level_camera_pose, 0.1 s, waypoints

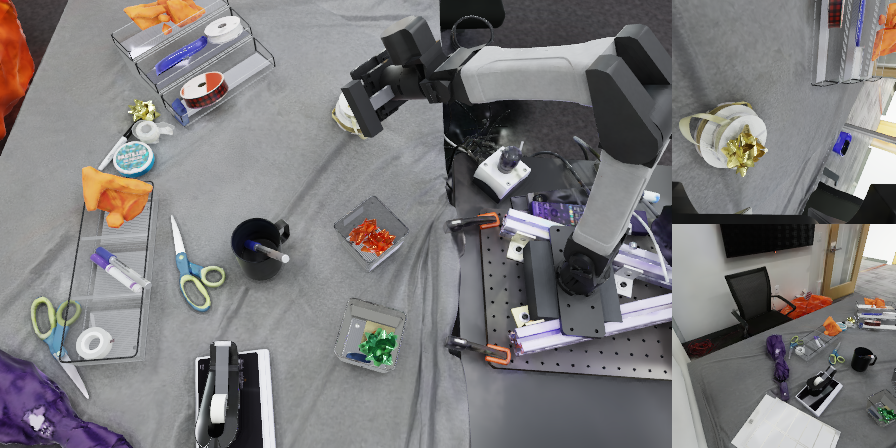R 91 724 680, -48 68 56, -45 -74 51, 49. Camera 886, 1 89 45, 100 -1 0
R523681420452568556455426551049

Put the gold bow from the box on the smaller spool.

R524678419452567557456426551048
